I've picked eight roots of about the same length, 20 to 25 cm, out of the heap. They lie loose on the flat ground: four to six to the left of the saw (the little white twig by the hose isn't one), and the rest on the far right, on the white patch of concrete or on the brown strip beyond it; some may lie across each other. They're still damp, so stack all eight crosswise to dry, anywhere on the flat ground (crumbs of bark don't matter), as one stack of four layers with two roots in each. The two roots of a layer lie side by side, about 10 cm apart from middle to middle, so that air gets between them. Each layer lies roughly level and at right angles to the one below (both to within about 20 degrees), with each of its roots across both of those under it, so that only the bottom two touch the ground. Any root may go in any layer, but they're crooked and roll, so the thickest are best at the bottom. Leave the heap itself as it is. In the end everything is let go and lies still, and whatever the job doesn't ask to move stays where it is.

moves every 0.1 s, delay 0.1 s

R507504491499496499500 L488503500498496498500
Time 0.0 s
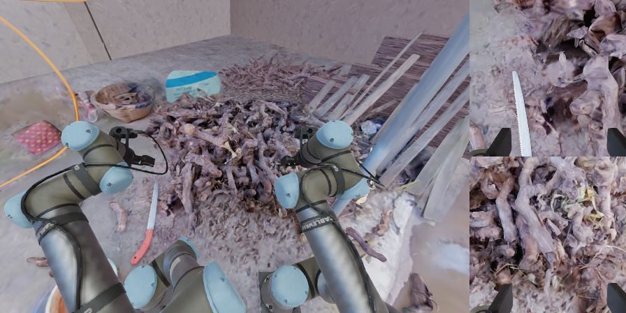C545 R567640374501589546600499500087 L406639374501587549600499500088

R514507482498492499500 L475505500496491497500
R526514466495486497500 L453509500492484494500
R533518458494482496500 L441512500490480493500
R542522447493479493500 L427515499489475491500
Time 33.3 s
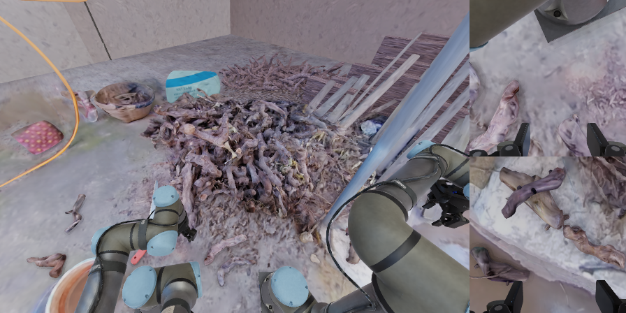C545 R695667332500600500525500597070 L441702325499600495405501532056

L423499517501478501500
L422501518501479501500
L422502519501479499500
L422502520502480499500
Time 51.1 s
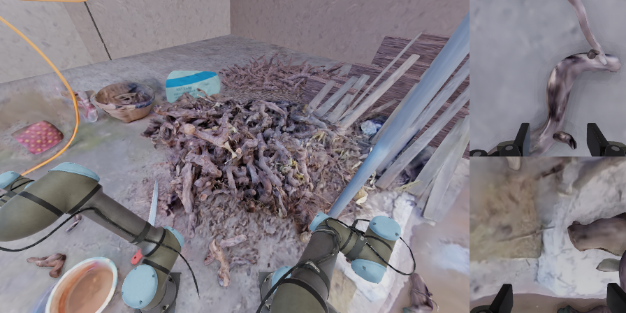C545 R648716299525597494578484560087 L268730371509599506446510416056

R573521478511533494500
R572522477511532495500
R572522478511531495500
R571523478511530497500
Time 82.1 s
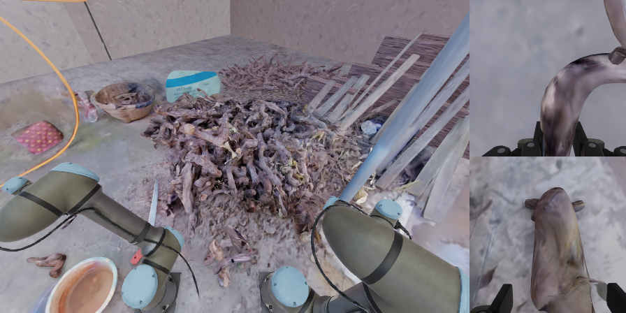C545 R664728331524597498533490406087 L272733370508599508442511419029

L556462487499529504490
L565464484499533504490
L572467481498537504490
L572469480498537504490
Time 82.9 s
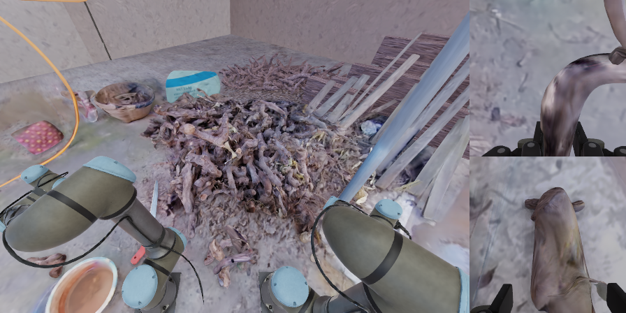C545 R664728331524597498533490406087 L321709357503600498400503492029

L573472477497535501490
L572472477496535501490
L572473476497536500490
L572473475497536500490
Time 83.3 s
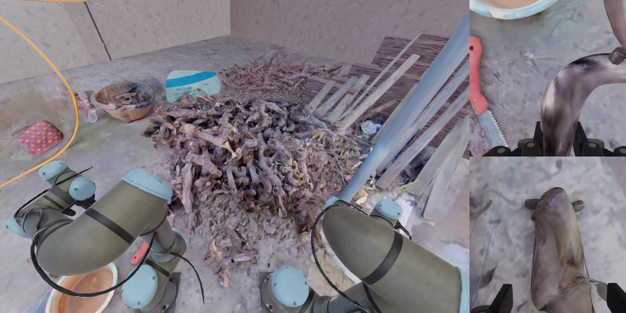C545 R664728331524597498533490406087 L351698347500600493409503541029

L572473475497536500490
L572474475497536500490
L573475476497538500490
L573476475498538499490
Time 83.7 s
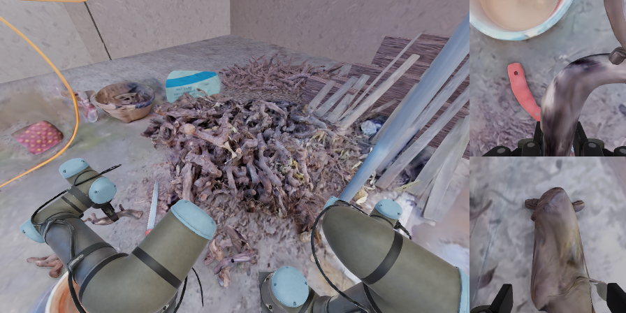C545 R664728331524597498533490406087 L378688337496599490438505578029

L573477476498539499490
L573478475498539499490
L574480477498542499490
L575482477498543498490
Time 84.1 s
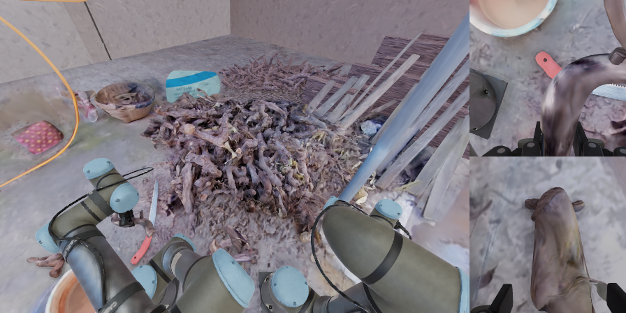C545 R664728331524597498533490406087 L401681329493599490477508597029

L576485478499545497490
L576487479499547497490
L577493483499551496490
L578497485498553495490
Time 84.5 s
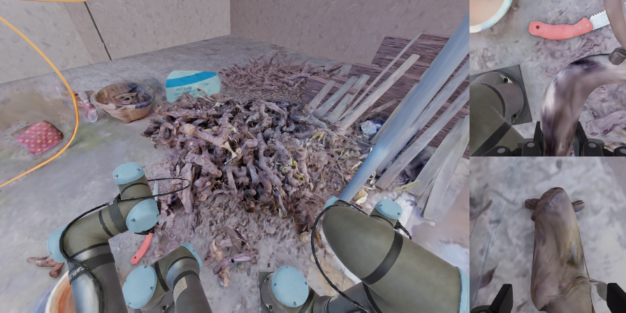C545 R664728331524597498533490406087 L429676322492599493536509593029

L578505490498556493490
L578512492498558492490
L575523499497558493490
L574532502496557494490
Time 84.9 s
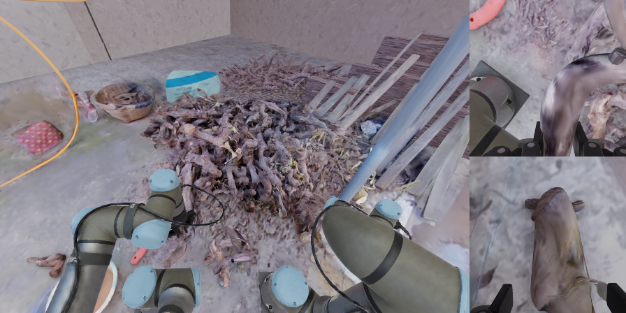C545 R664728331524597498533490406087 L458680319497600495589505545029

L569542508494553495490
L565548511493550496490
L557555513492544497490
L553559514491540498490
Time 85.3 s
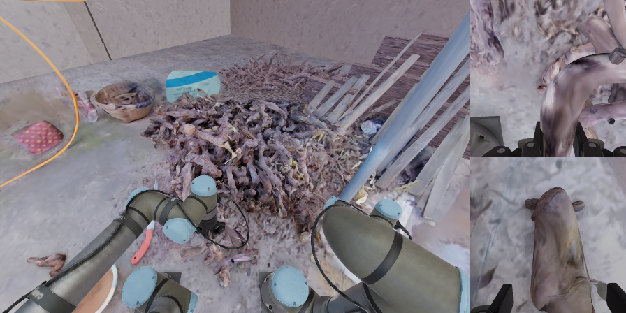C545 R664728331524597498533490406087 L484699323497599487597500475029

L540561512492530498490
L531560511493523499490
L515548506496511499490
L507538502498505500490
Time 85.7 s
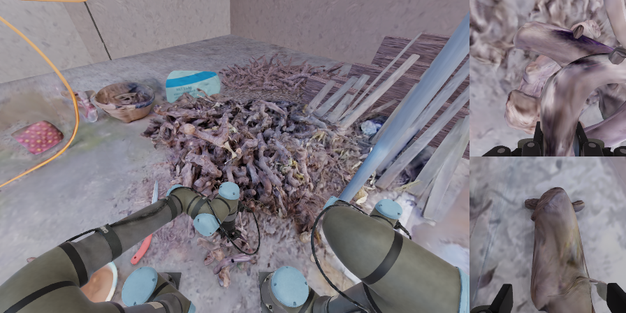C545 R664728331524597498533490406087 L494719326494598481587496452029

L500519499
L500509500
hold
hold
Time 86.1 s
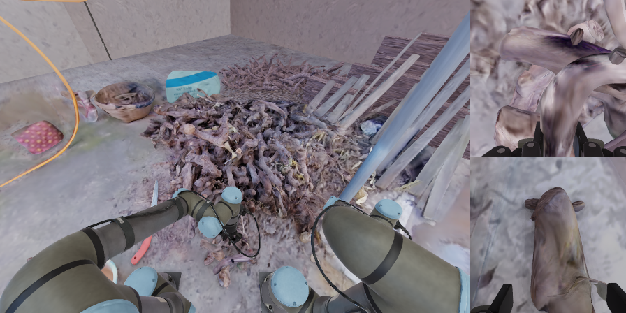C545 R664728331524597498533490406087 L494723326494598481587496452029

L501504500
L501507501499501500490
L501510500
L501510500498502499490
L501511500
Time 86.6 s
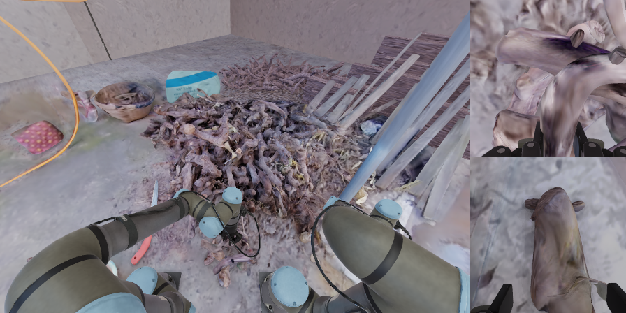C545 R664728331524597498533490406087 L495725326494598480587495451029

L501511501498501499490
L500509500
L500506500
L500504500
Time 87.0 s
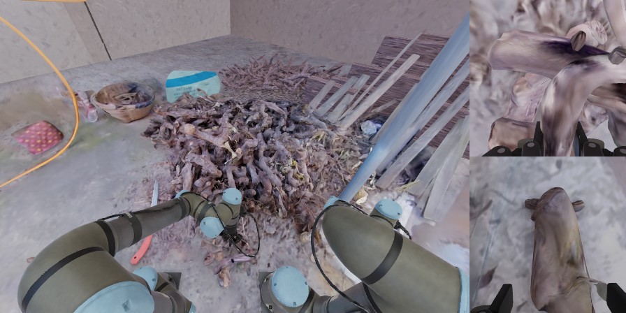C545 R664728331524597498533490406087 L495728326495597478586494450029

L500504500
L500503500
L500503500
L500502500
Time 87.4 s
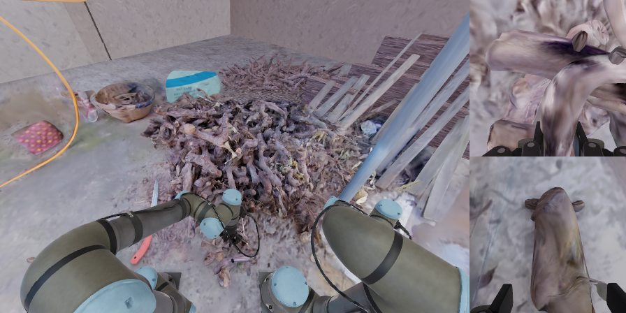C545 R664728331524597498533490406087 L495729326495597478586494450029

L500502500
L500502500
L500503500
L500503499
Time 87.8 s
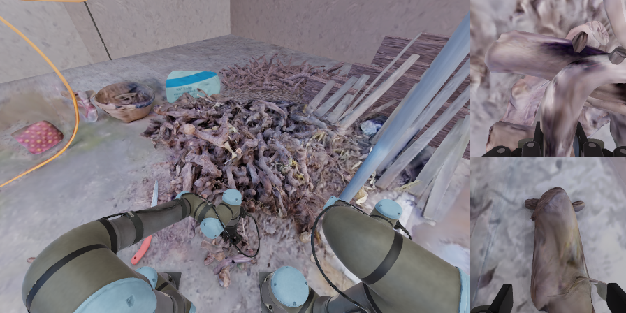C545 R664728331524597498533490406087 L495730327495597478586493450029

L499503499
L499503499
L499503500
L500502500
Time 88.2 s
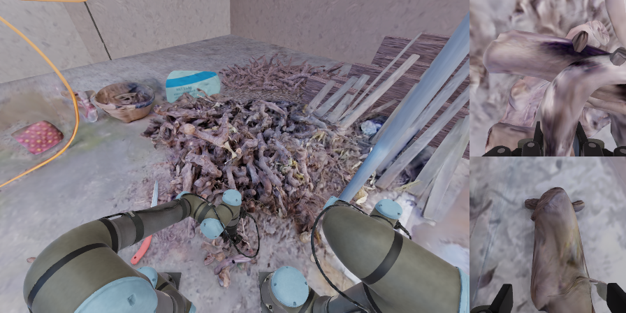C545 R664728331524597498533490406087 L495730326495597478586493450029

hold
hold
hold
L500500500500500500514
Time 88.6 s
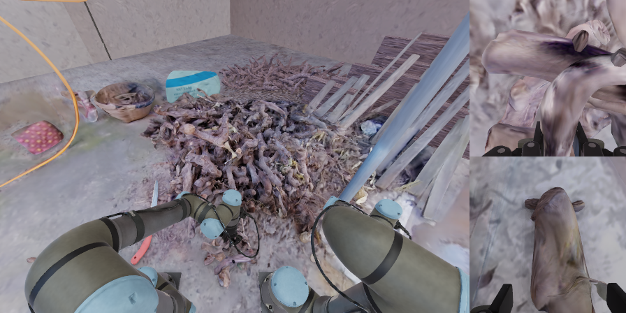C545 R664728331524597498533490406087 L495731326495597478586493450029

L500500500500500500514
L500500500500500500514
L500499500500500500509
L500492502
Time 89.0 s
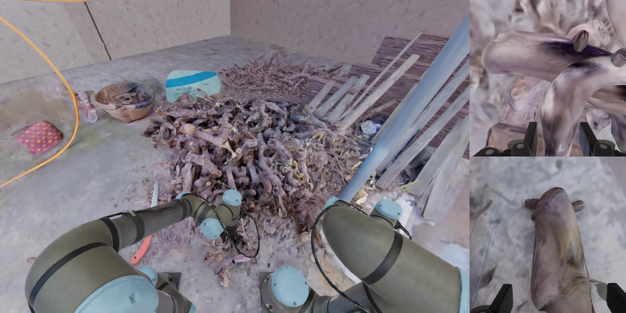C545 R664728331524597498533490406087 L495730326495597478586493450043

L500486504
L502471508
L502461509
L500447507
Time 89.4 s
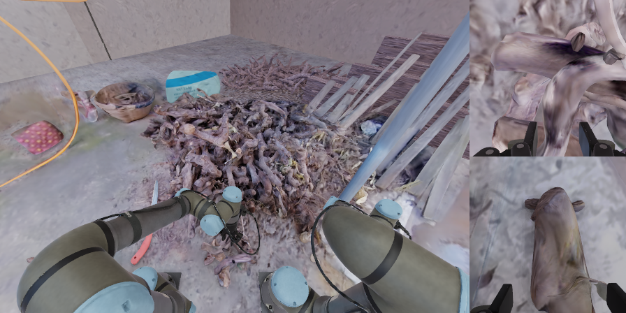C545 R664728331524597498533490406087 L495722328494597478586493450043

L497441504
L493441498
L491445495
L490458492
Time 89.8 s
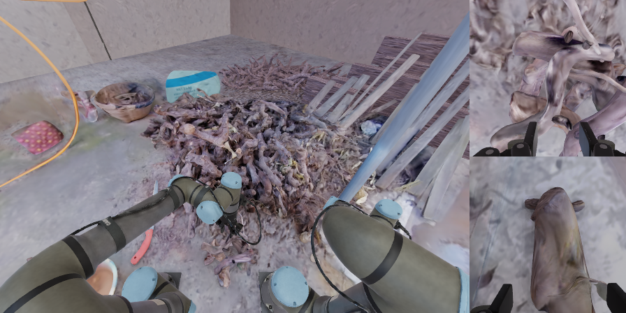C545 R664728331524597498533490406087 L493699328495597478586493450043

L492467494
L495484496
L498493499
hold
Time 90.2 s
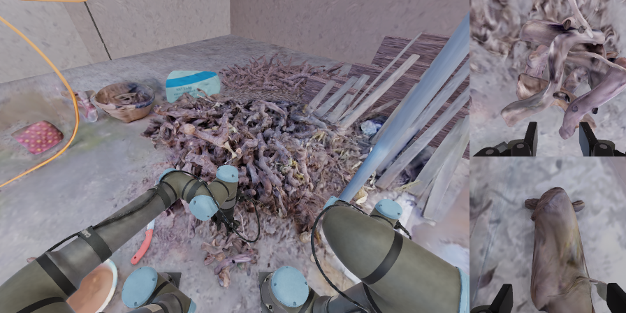C545 R664728331524597498533490406087 L491693326495597478586493450043

hold
L488498500500497501540
L476497500501493501540
L454495499502486502539
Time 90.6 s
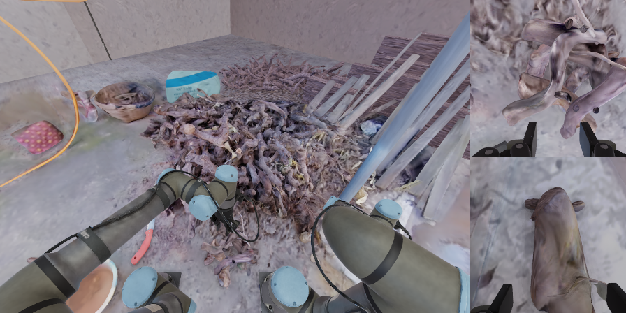C545 R664728331524597498533490406087 L487693327495597478588494453056

L442495499503482503526
L428494499503477505515
L423495499504475506500
L420495499504473506500
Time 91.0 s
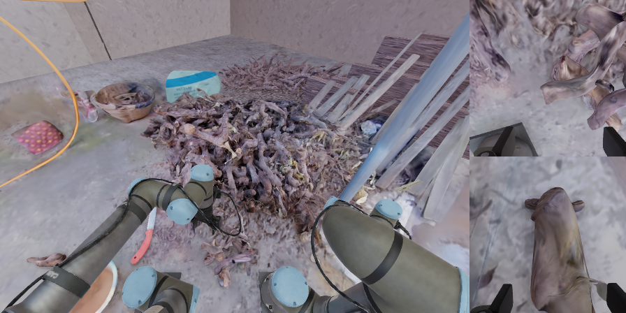C545 R664728331524597498533490406087 L460691327495598481598502482082

L420496499505472506500
L420498499505472506500
L419500498505472506500
L420502498504473506500
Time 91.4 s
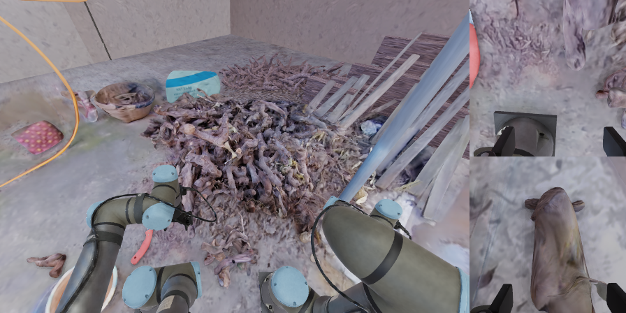C545 R664728331524597498533490406087 L434690327493599485599509514082

L420503498504473505500
L421506498503474504500
L420508497503475504500
L421511497503476504500
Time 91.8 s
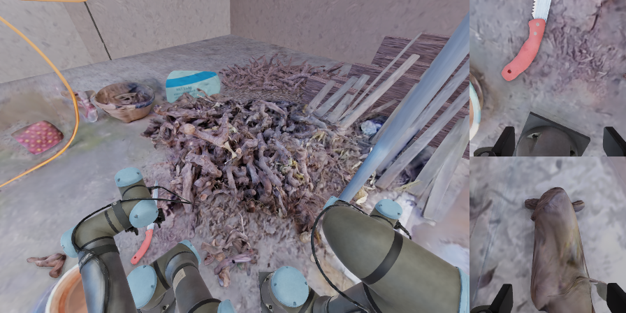C545 R664728331524597498533490406087 L404691326492599487588513546082

L421513496503476503500
L421515496503477502500
L422515495502477502500
L422516495503478503500
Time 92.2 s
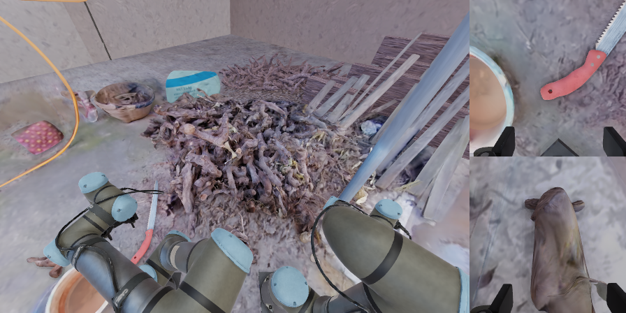C545 R664728331524597498533490406087 L375696325492599489570514570082

L422516494503479503500
L422518494504480502500
L422519493503481502500
L422519492504481502500
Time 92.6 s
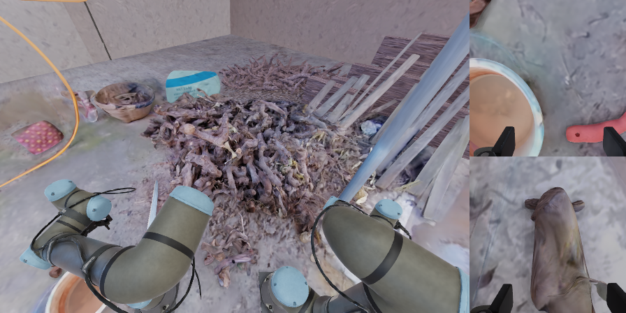C545 R664728331524597498533490406087 L347703323492599490549512586082

L422520491504482502500
L422520490505482502500
L423521490505483502500
L423520490506483502500
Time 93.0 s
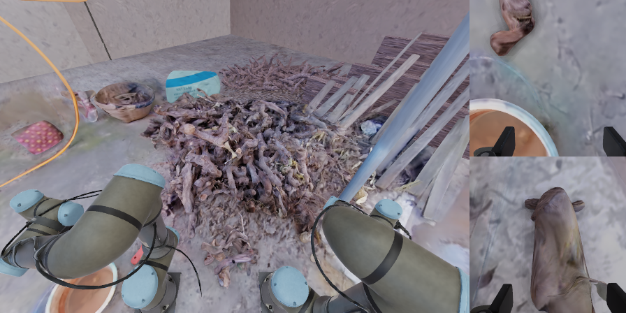C545 R664728331524597498533490406087 L315711319490599495525508597082

L422520490507483502500
L423522491507483501500
L425524491507483501500
L439529494506487500500
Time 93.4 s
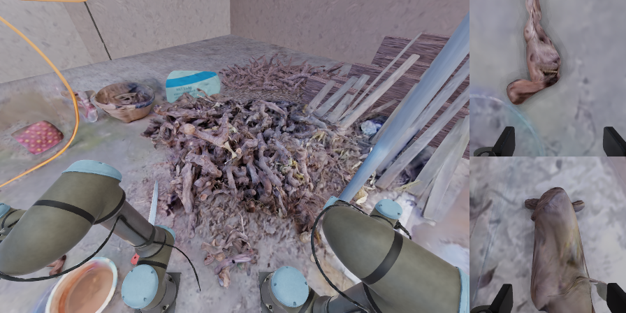C545 R664728331524597498533490406087 L287719315489599501504499600082

L451531495505489500500
L473532498503494500500
L484529499502497500500
L496518501
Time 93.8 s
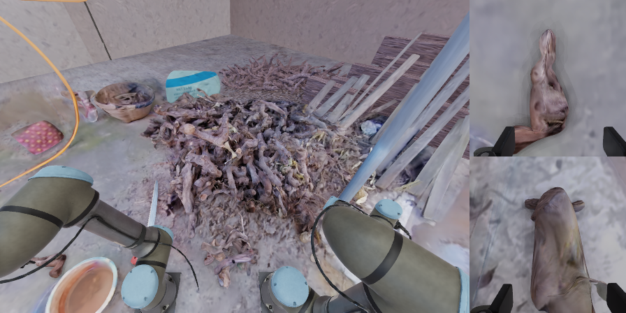C545 R664728331524597498533490406087 L277730315489599504497495600082

L498509501
hold
hold
L498509498500499499500
L497518495499497498500
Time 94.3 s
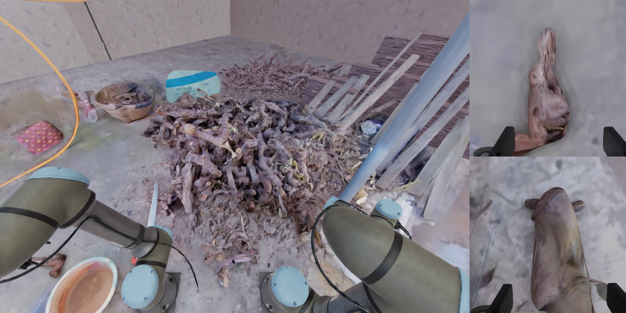C545 R664728331524597498533490406087 L277731315490599504497495600082

L496530493499497498500
L495535493499497498500
L496537496
L497535499
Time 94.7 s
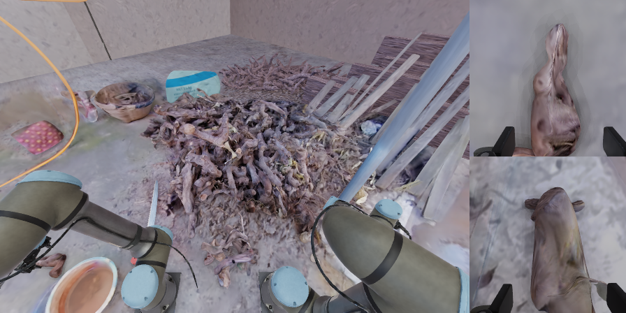C545 R664728331524597498533490406087 L275743313492600503493496600082

L498526501
L500521501
L501511501
L501505500
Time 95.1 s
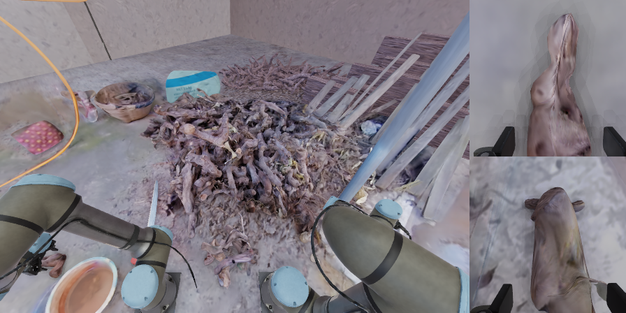C545 R664728331524597498533490406087 L274751313492600503493496600082

hold
hold
L501501500500500500460
L501500500500500500460
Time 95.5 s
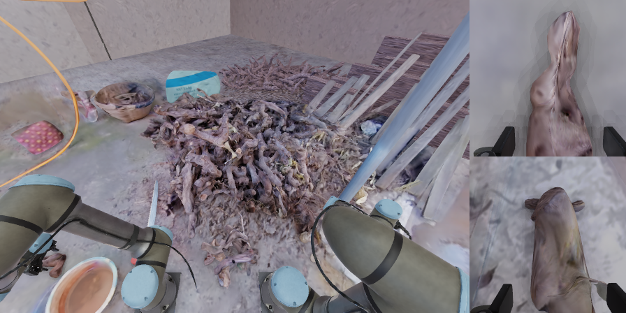C545 R664728331524597498533490406087 L274751313492600503493496600082

L500500500500500500460
L500499500500500500460
L500499500500500500460
L499498500500500500460
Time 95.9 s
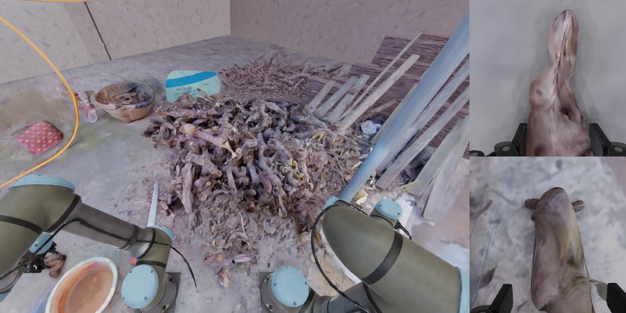C545 R664728331524597498533490406087 L275751313492600503493496600060

L499498500500500500460
hold
hold
hold
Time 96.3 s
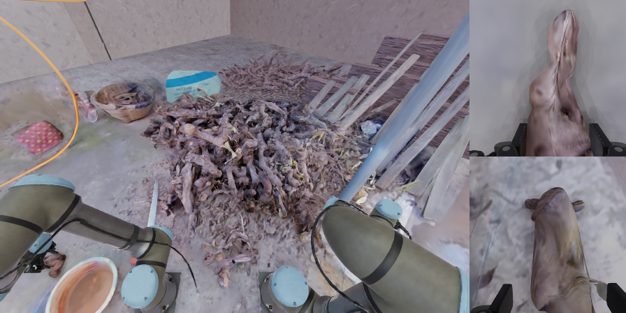C545 R664728331524597498533490406087 L274751313492600503493496600060

hold
L500488500
L500476500
L502456502
L504445503499501499490
L516436511497505498490
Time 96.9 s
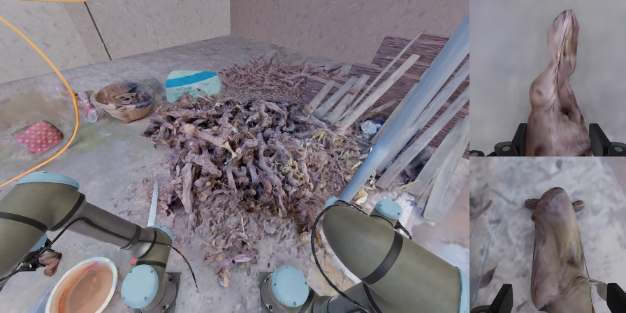C545 R664728331524597498533490406087 L276734313493600502494497600060

L526435517495508498490
L543441523494510497490
L551445523494510497490
L563456520494510498490
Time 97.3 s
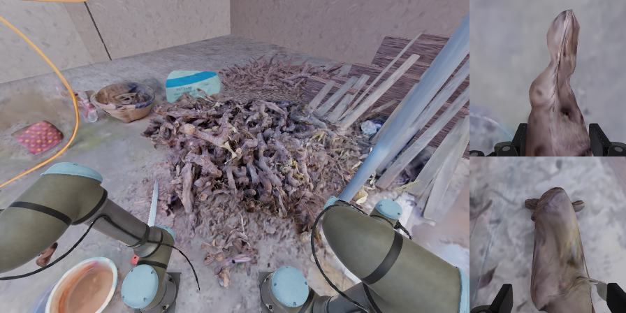C545 R664728331524597498533490406087 L288715320496600496504504600060

L567461516495509499490
L573469511496506500490
L574472508497504501490
L577477505497503502490
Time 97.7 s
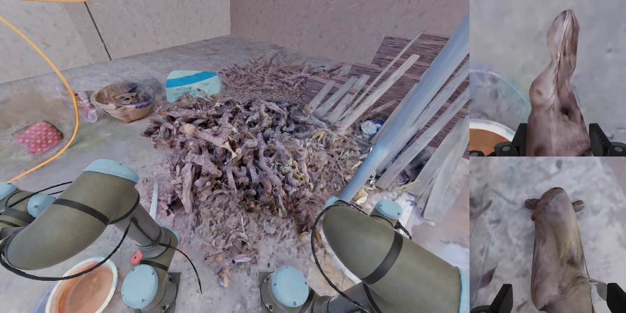C545 R664728331524597498533490406087 L314702325495600491513509599060

L577479503497502503490
L579482501498502502490
L579484500499501502490
L579486499499502502490
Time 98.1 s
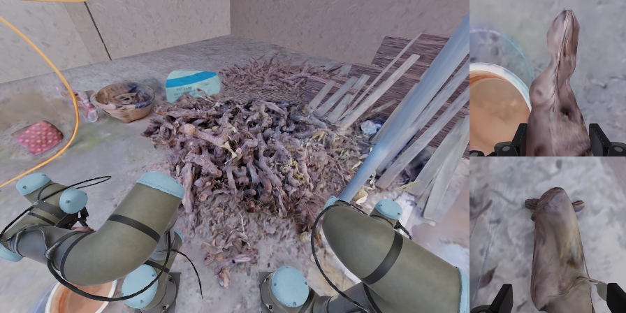C545 R664728331524597498533490406087 L346694325491599489515512598060

L579487500498501502490
L579488500498502501490
L579488500499502501490
L579489499499503500490
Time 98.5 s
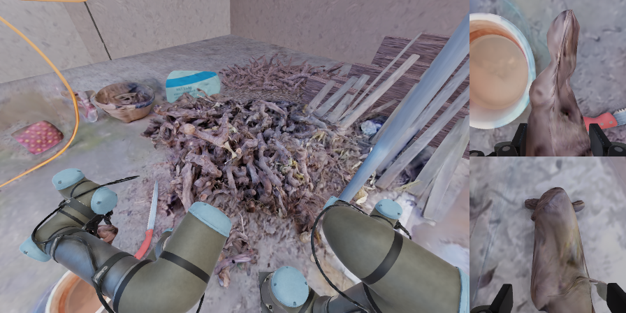C545 R664728331524597498533490406087 L375689325489599487518515597060

L580490500499503500490
L580491500499504499490
L580492499499504499490
L580493498500504498490
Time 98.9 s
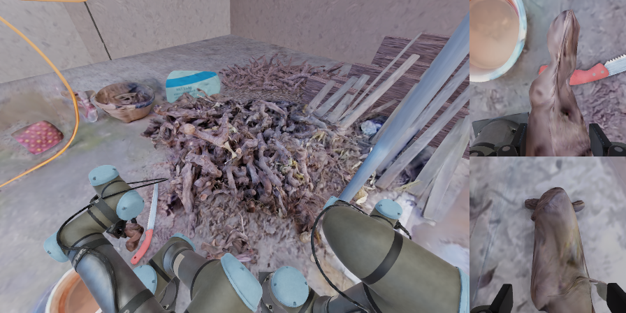C545 R664728331524597498533490406087 L404685325489599487522516596060

L580493498500504497490
L580495497501505497490
L580497496501506497490
L580500494501507497490
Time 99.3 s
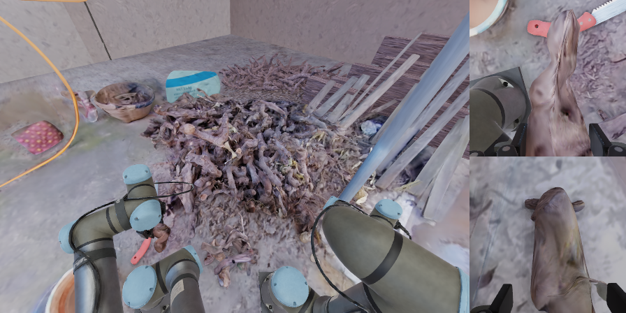C545 R664728331524597498533490406087 L430684324491599488528514595060

L580501493501508496490
L580504493502509496490
L580507494502509495490
L580513496501510495490
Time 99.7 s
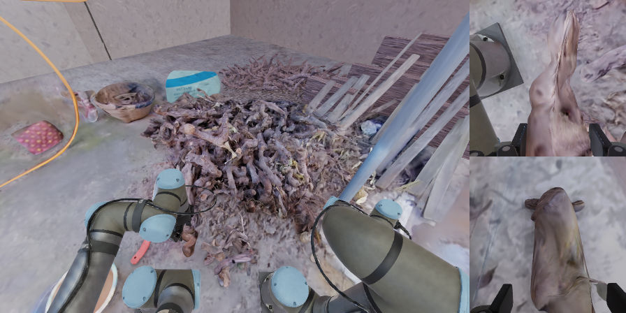C545 R664728331524597498533490406087 L463685321496600492540509591060

L579516497501511494490
L578523501501513494490
L576527503500514494490
L572536507499515494490
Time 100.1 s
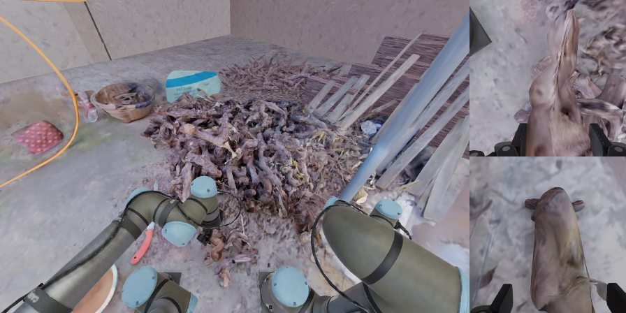C545 R664728331524597498533490406087 L488692321502600493553505584060

L568540509498515494490
L553546509499512494490
L541548507498510496490
L520542504499505498490
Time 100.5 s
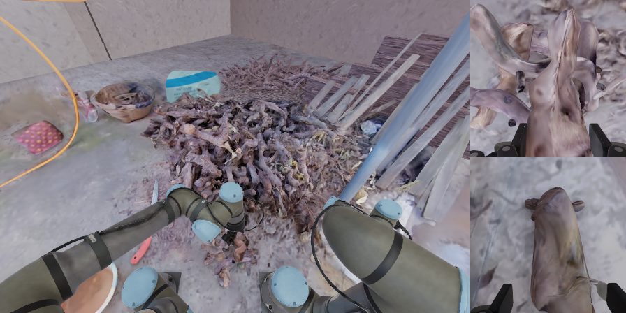C545 R664728331524597498533490406087 L508707324508599491566501575060

L510535501499503499490
L500519499
L500510499
hold
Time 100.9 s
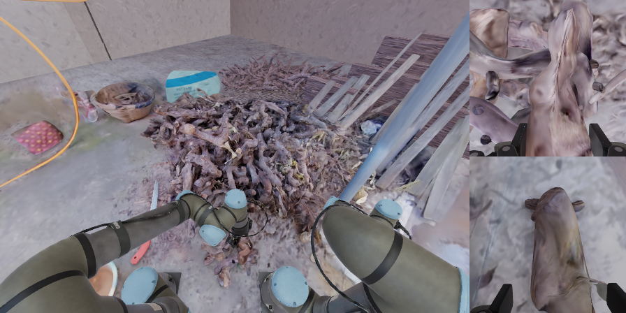C545 R664728331524597498533490406087 L511716325509599491568501573060

hold
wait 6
L500504500
L500507500
L500510500
